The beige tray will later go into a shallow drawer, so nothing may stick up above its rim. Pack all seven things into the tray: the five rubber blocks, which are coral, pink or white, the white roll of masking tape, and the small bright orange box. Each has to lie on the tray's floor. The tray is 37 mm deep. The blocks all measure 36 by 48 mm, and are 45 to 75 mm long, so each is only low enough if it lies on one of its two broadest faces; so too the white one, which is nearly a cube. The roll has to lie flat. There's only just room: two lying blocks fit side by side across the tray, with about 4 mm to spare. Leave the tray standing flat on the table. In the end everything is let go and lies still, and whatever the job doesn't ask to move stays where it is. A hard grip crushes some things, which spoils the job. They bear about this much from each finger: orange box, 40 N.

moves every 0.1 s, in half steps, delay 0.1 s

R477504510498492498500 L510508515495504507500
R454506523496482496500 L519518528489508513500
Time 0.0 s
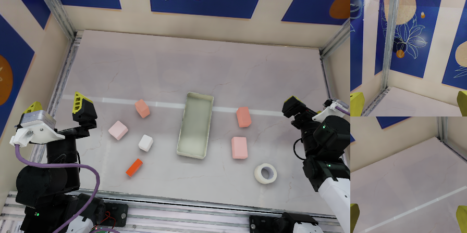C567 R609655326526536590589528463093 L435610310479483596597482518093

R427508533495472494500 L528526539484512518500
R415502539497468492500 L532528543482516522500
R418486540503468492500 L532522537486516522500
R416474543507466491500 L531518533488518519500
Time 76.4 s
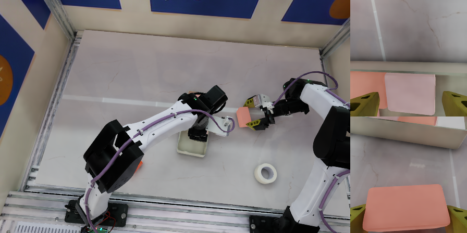C567 R571692332416554496497502600066 L530690320524596514479520404063

L493508495
L493508495
L493508495
R500468500 L493506495
R500438500 L493506495
R500418500499500492490 L493488495
R502400502500500484490 L493468495
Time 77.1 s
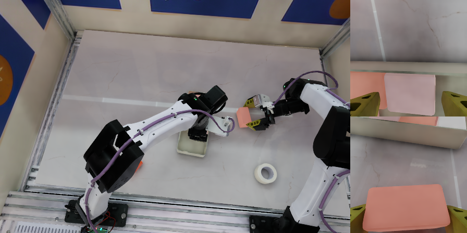C567 R571691332416554495497504600066 L530690320524596514479520404062

R504408502505502469490 L491452493498502504500
R506422501506502459490 L489434493500504504500
R512444499503504453490 L477426488501510506500
R516462502503506449490 L462422480501514510500
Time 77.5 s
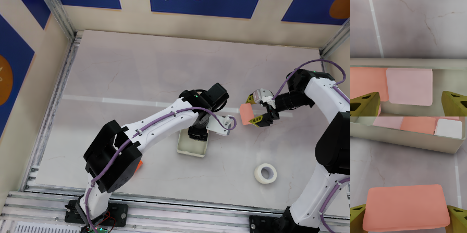C567 R571683331424565494496504600066 L530687319522597513478517404062

R525470506503508445490 L445426469501516512500
R529470511506508443490 L435422468505516512500
R534468517512508442490 L424424465507516509500
R536466520514506442490 L414440460507516509500
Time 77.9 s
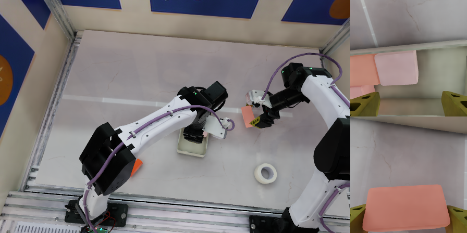C567 R573684329443581490498511599066 L524682315517598509470514406062

R540468522516506442490 L407462457503514512507
R541470524516506442490 L407476457503514512507
R543472524516508442490 L411482459505512512508
R543470526518508442490 L413482458505512510500
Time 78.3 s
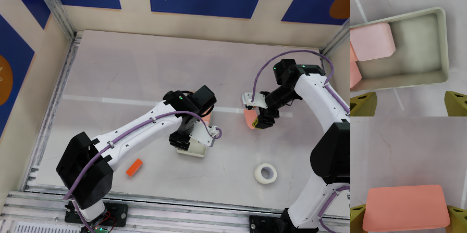C567 R576686328467593488500513599066 L512679308512599508463511408069

R543470528518506442490 L418482462507512507506
R543470530520506442490 L418484464507512505500
R543472530520506440490 L418490464507512507506
R543476528518506440490 L420492466507512505500
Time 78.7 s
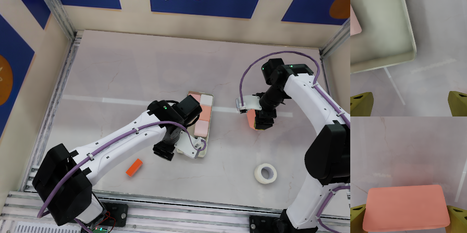C567 R579688328493599487503513599066 L500680301507600506457508410076

R543482528516506440490 L424496467507512505506
R543488526516506440490 L424498467509512505505
R540496522512506438490 L426502467509514505505
R540506518508508437490 L429506469509514505500
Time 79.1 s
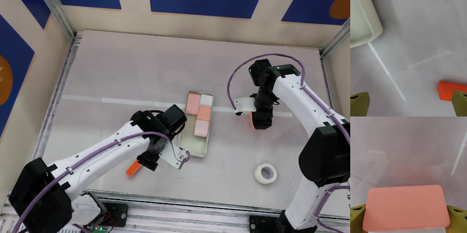C567 R582688329519598491505508600066 L488682294502600505452505412083

R536512518508508437490 L431508471509514507500
R534510519508506439490 L435510474509514507500
R530496517509506453490 L454502485508510503500
R528488517509504467490 L459502490508510503500
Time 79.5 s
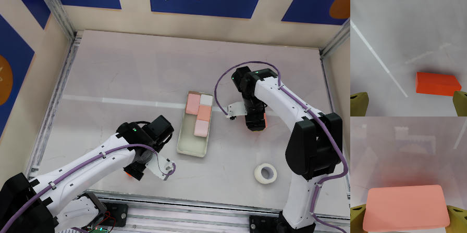C567 R583694329543590490508507599066 L478686287498600504446503416085

R528486517510504479490 L463504492508510503500
R526488516509502485490 L463506488507508505500
R522490514507502487490 L465506489507508505500
R520494514505502489490 L471504493508508503500
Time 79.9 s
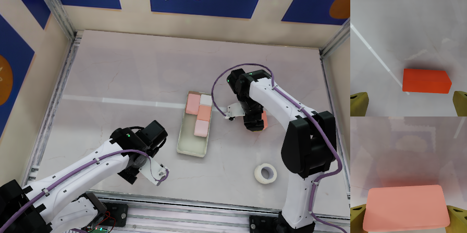C567 R584694329549587492509504599066 L474688285496600505443501418085

R520496514505502489490 L473504495508508503500
R520496514505500489490 L478500496508508503500
R518496514505500489490 L480500500506508503500
R518498514505500489490 L482502498506508503500
